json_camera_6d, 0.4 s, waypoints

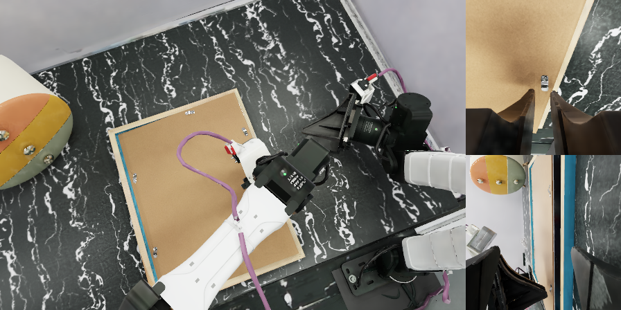R 169 -49 709, -91 -28 31, 26 21 94, 76. L 90 109 692, -5 11 99, 84 -54 11, 17. Camera 757, 0 -29 -96
{"right": {"position": [0.169, -0.049, 0.709], "rotation": [0.329, -0.936, 0.122, 0.257, 0.213, 0.943], "gripper": 0.076}, "left": {"position": [0.090, 0.109, 0.692], "rotation": [-0.544, -0.837, 0.064, 0.837, -0.537, 0.106], "gripper": 0.017}}

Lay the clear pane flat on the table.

{"right": {"position": [0.169, -0.051, 0.710], "rotation": [0.330, -0.936, 0.125, 0.260, 0.217, 0.941], "gripper": 0.077}, "left": {"position": [0.086, 0.104, 0.685], "rotation": [-0.544, -0.838, 0.030, 0.837, -0.540, 0.095], "gripper": 0.017}}
